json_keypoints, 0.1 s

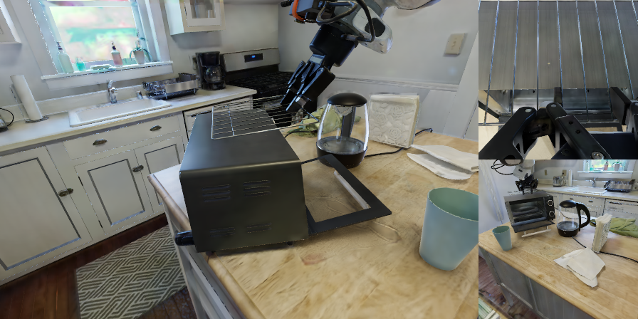R 644 79 256, 35 47 -81, 82 -57 2, 53. Camera 311 465 389, 72 -52 -45, -62 -78 -8
{"arm": {"points": [602.6, 21.7, 353.2, 614.3, 99.2, 255.4, 674.1, 57.9, 256.8]}}

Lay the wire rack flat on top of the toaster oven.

{"arm": {"points": [643.0, 55.3, 337.7, 671.4, 120.6, 239.8, 698.1, 101.6, 240.3]}}
